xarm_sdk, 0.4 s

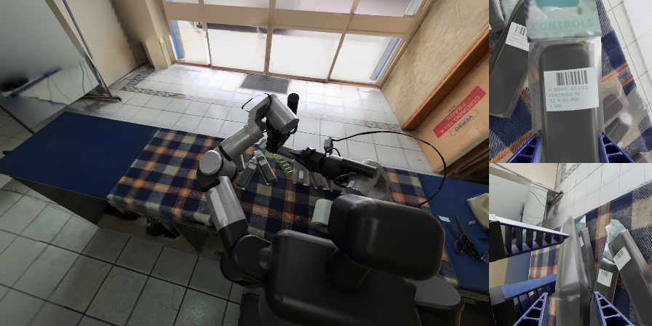R 450 123 194, 57 75 -34, 11 -48 -87, 37. L 489 183 173, 37 -5 -93, 82 -46 35, 44. Camera -103 195 800, 60 15 -79, 24 -97 0
right.set_servo_cartesian([449.6, 123.3, 194.4, -111.2, -20.9, -29.2])
right.set_gripper_position(304)
left.set_servo_cartesian([489.2, 182.7, 173.4, 159.5, -7.3, 63.7])
left.set_gripper_position(358)

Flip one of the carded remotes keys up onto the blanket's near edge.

right.set_servo_cartesian([450.9, 124.8, 193.3, -111.2, -20.9, -29.2])
right.set_gripper_position(0)
left.set_servo_cartesian([489.3, 183.1, 173.7, 159.5, -7.3, 63.7])
left.set_gripper_position(0)
